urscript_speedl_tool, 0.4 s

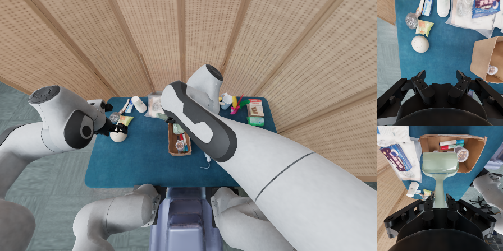R -100 536 260, -55 83 -5, 10 0 -100, 33. L -362 575 183, 0 100 0, 99 0 11, 85. Camera 865, 1 93 37, 100 -1 0

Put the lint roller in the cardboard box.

speedl(in_tool([0.085, -0.003, 0.101, 0.00, 0.00, 0.00]), a=5) # right
rq_move(255) # right
speedl(in_tool([0.000, 0.000, 0.000, 0.00, 0.00, 0.00]), a=5) # left
rq_move(1) # left
